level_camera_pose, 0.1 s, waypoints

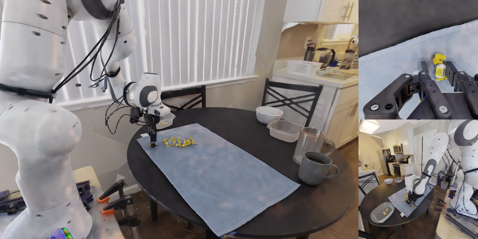R -130 503 846, -2 100 -2, -20 1 98, 32. Camera 528, 0 40 91, 100 0 0
R467626462498600498480501598032

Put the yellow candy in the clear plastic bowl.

R469628463499600500480500598032
